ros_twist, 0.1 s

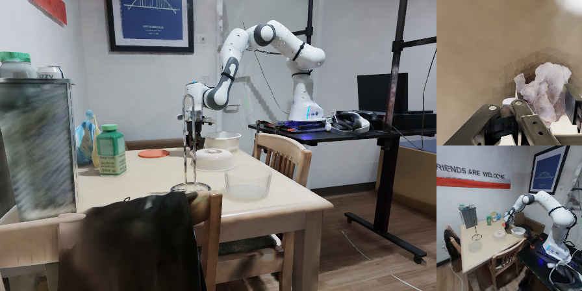R 648 40 13, -2 0 -100, -36 93 1, 39. Camera 985 1309 328, -33 -92 -20, -94 34 0

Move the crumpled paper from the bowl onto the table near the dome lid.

twist: {linear: {x: 0.000, y: 0.000, z: 0.000}, angular: {x: -0.01, y: -0.03, z: 0.00}}
gripper: {position: 0.074}
